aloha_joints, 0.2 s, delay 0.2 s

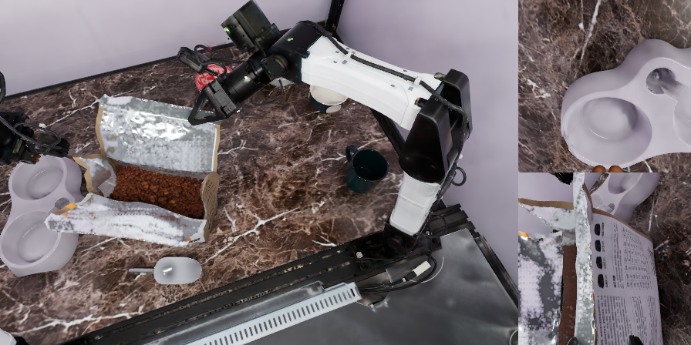R joints 36 105 96 -42 -47 9, 321 -47 260, -4 85 -52, 65 -38 -66, 31. L joints -14 118 118 -87 1 100, 394 305 179, 5 -4 -100, -92 39 -6, 17. Camera -72 -34 790, 41 -15 -90, -32 -95 1
[-0.236, 2.058, 2.068, -1.512, 0.018, 1.746, 0.19, 0.620, 1.824, 1.676, -0.727, -0.828, 0.151, 0.33]

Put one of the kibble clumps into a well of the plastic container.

[-0.155, 2.112, 1.951, -1.370, 0.037, 1.845, 0.16, 0.625, 1.825, 1.678, -0.728, -0.827, 0.146, 0.33]
